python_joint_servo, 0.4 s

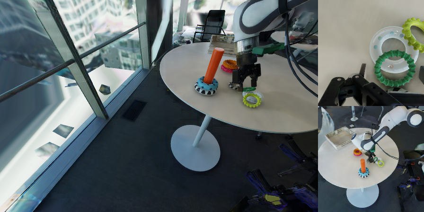R joints -34 49 25 -88 -20 98 7, 525 -147 21, -55 6 -83, 14 99 -2, 84. Camera 356 454 378, 59 -37 -72, -52 -85 1
arm.servo_j([-0.585, 0.849, 0.435, -1.535, -0.355, 1.715, 0.115])
arm.gripper.move(0.084)

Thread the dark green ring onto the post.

arm.servo_j([-0.584, 0.841, 0.424, -1.541, -0.329, 1.718, 0.106])
